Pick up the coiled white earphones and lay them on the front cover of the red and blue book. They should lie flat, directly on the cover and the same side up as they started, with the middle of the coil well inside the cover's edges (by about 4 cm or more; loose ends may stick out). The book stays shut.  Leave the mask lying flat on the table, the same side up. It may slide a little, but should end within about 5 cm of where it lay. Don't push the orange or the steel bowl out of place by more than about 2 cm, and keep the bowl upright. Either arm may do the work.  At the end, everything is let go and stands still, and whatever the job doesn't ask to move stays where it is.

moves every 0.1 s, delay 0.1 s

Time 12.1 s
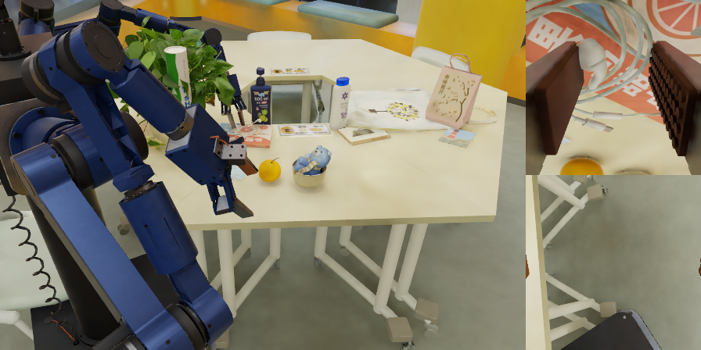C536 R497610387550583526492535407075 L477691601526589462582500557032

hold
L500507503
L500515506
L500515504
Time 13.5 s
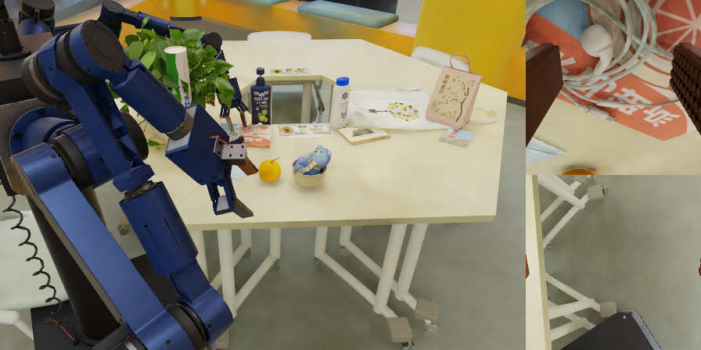C536 R497610387550583526492535407075 L477692602526588461582500557052

L496462507500500499524
L496467508500500500517
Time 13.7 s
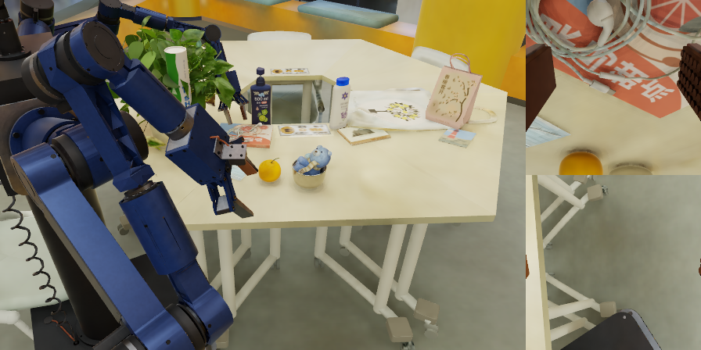C536 R497610387550583526492535407075 L476684603527588461582500557071

L497474507500500500505
L499486504
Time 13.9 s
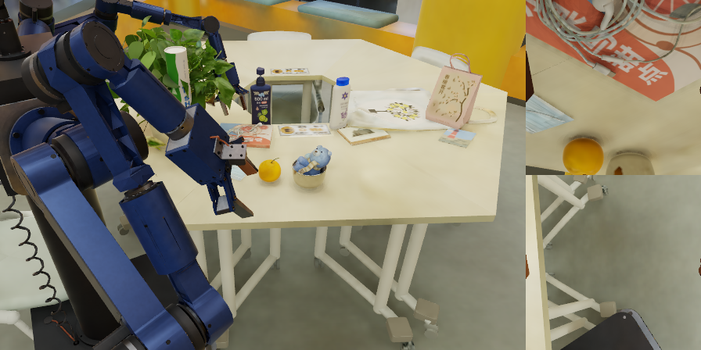C536 R497610387550583526492535407075 L475678605527588461582500557074

L500496501
hold
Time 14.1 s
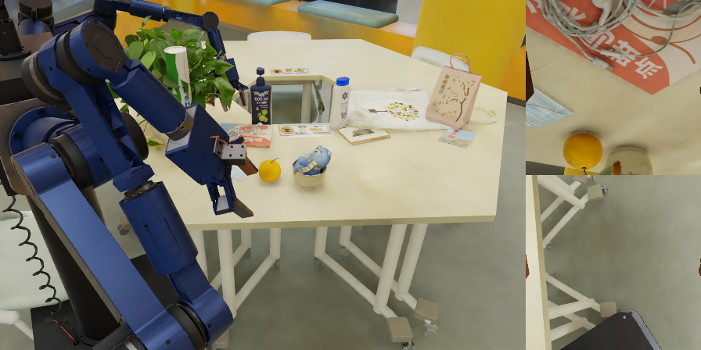C536 R497610387550583526492535407075 L475677605527588461582500557074

hold
hold
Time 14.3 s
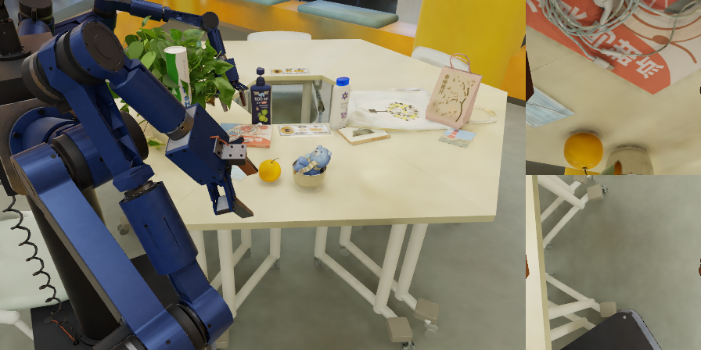C536 R497610387550583526492535407075 L475677605527588461582500557074

hold
hold
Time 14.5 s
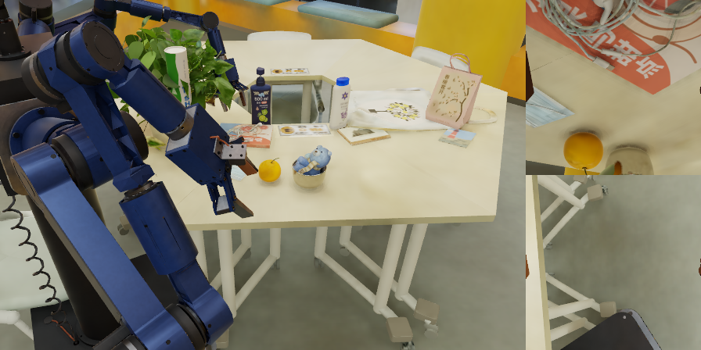C536 R497610387550583526492535407075 L475677605527588461582500557074

hold
hold
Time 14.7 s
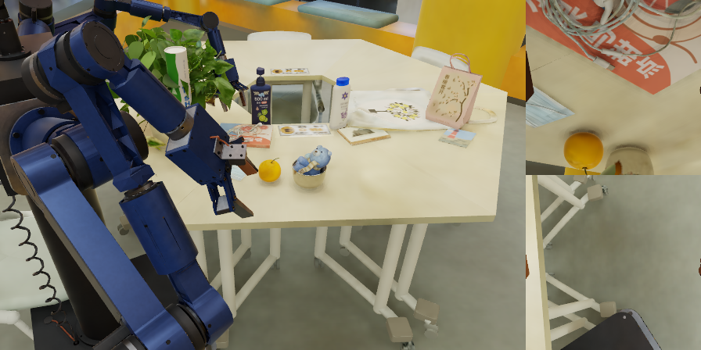C536 R497610387550583526492535407075 L475677605527588461582500557074

hold
hold
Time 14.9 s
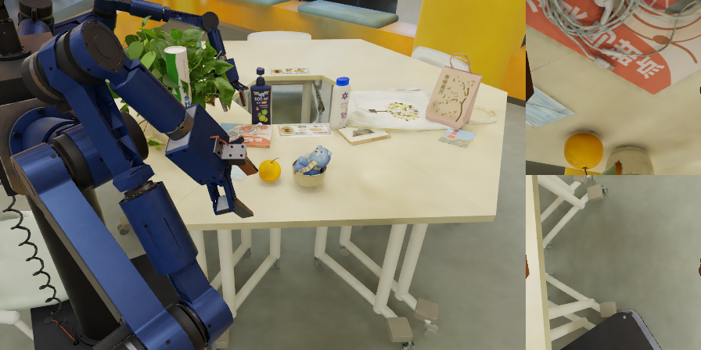C536 R497610387550583526492535407075 L475677605527588461582500557074

hold
hold
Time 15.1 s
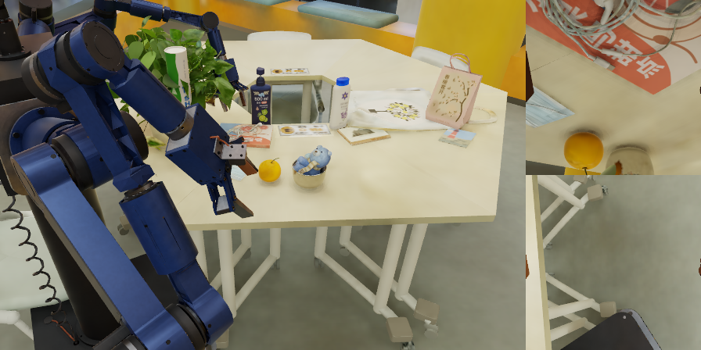C536 R497610387550583526492535407075 L475677605527588461582500557074

hold
hold
